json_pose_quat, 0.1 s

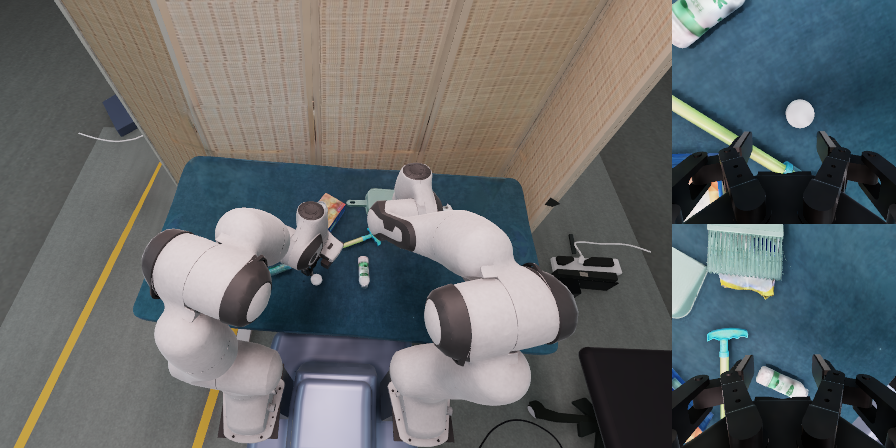R 424 -191 178, -1 0 -100, -88 -48 1, 57. L 369 73 80, -1 0 -100, -85 52 1, 64. Camera -154 -3 1208, 52 1 -86, 2 -100 0
{"right": {"position": [0.424, -0.191, 0.178], "rotation": [0.002, 0.860, -0.511, -0.005], "gripper": 0.057}, "left": {"position": [0.369, 0.073, 0.080], "rotation": [0.001, 0.489, -0.873, -0.004], "gripper": 0.064}}

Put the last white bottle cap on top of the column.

{"right": {"rotation": [0.003, 0.860, -0.511, -0.005]}, "left": {"position": [0.349, 0.075, 0.066], "rotation": [0.000, 0.490, -0.872, -0.002]}}
